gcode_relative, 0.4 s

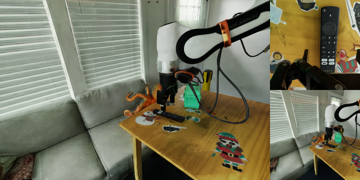R 647 74 59, 0 0 -100, -9 100 0, 84. Camera 354 536 374, 68 -62 -38, -70 -71 -9

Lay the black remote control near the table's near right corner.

G91 G1 X0.1 Y-1.1 Z-17.9 A0.0 B0.0 C0.0 S67.8
